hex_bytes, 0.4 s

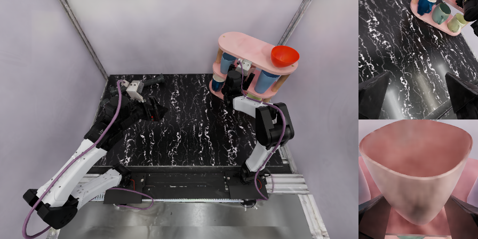R 340 622 643, 63 2 78, 78 -2 -63, 78. L -101 544 380, 56 29 78, 81 -41 -43, 87. Camera 855, -1 86 51, 100 2 0

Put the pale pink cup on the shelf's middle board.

7777FD80F7F97FB7FB538800800800800800800000
